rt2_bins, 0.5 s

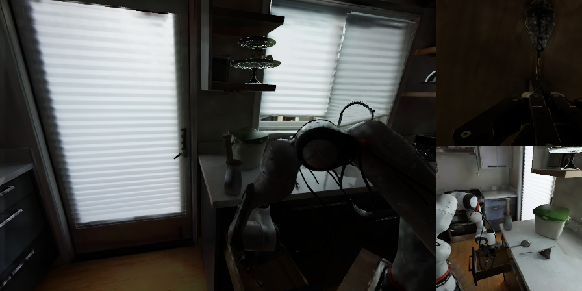R 440 127 -292, 2 5 -100, 17 98 5, 4. Camera 57 620 475, 76 -58 -29, -60 -80 3

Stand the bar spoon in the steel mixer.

0 116 129 161 138 134 123 255
